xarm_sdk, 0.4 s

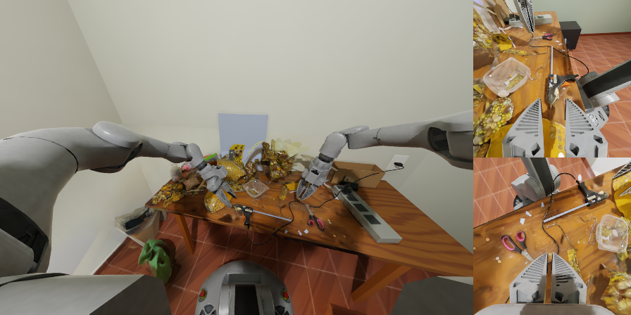R 392 -304 78, -2 23 -97, 68 71 16, 10. L 386 66 59, -17 -58 -80, -96 28 0, 59. Base. Camera -121 26 623, 87 2 -50, 1 -100 -1
right.set_servo_cartesian([392.0, -304.1, 77.6, 170.7, -9.8, 138.0])
right.set_gripper_position(73)
left.set_servo_cartesian([386.5, 65.9, 59.5, -179.9, -37.0, -106.6])
left.set_gripper_position(419)
base.move(0.0, 0.0, 0.0)

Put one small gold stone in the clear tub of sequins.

right.set_servo_cartesian([415.7, -247.4, 80.1, 167.4, -19.9, 117.3])
right.set_gripper_position(40)
left.set_gripper_position(425)
